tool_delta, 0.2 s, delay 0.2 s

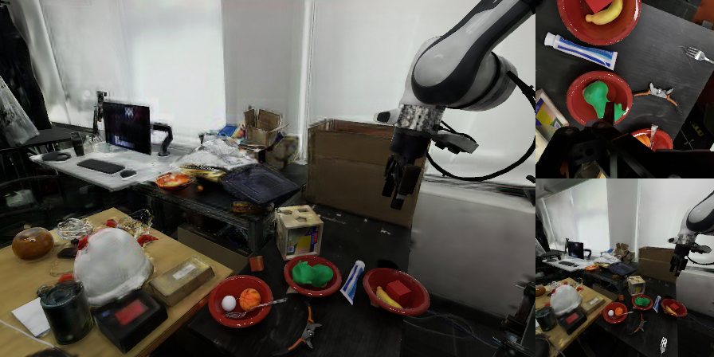R 294 271 551, -14 99 -7, -20 -10 -98, 79. Camera 620, 0 37 93, 100 -1 0

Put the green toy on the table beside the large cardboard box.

R428450624512496464501
